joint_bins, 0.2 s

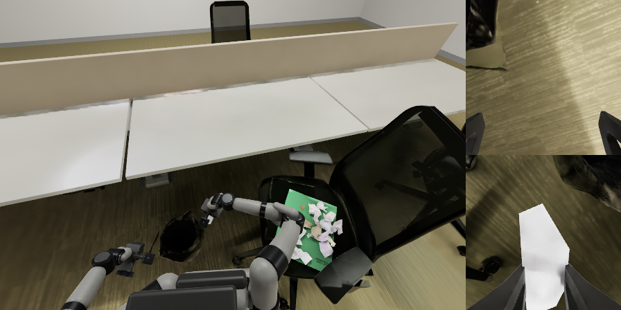R joints -64 33 -69 -113 -25 6 -78, 397 37 447, 7 9 -99, 45 89 11, 28. L joints -87 119 -101 -127 -14 -10 -62, 174 378 459, 0 -1 -100, -99 17 0, 89. Camera -117 -48 1466, 68 -4 -73, -6 -100 0

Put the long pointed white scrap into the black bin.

132 111 122 137 121 140 135 0 123 126 124 129 128 129 127 252
